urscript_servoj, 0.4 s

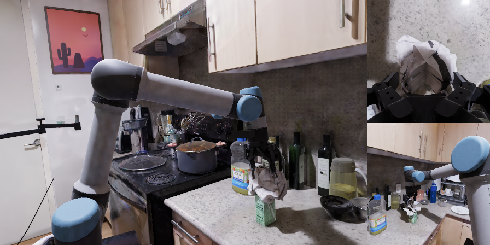R joints -193 -73 89 -109 -98 164, 620 -44 187, 2 -14 -99, -5 99 -14, 85. Camera 30 -668 473, 42 90 -11, 90 -42 -7
servoj([-3.3744, -1.2750, 1.5541, -1.9020, -1.7073, 2.8580])
rq_move(0)

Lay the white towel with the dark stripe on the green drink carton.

servoj([-3.3687, -1.2774, 1.5529, -1.8958, -1.7077, 2.8638])
